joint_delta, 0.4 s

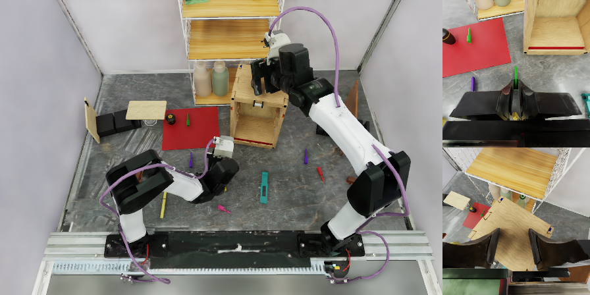R joints 25 94 91 -25 3 0, 436 -99 289, 82 36 -45, 40 -92 0, 70. L joints -59 104 37 32 -47 -22, 297 36 30, 91 -10 -39, -14 -99 -6, 10. Camera -189 12 955, 50 2 -87, 0 -100 -3

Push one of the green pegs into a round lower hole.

R499507503478494499501 L414546604434426425490
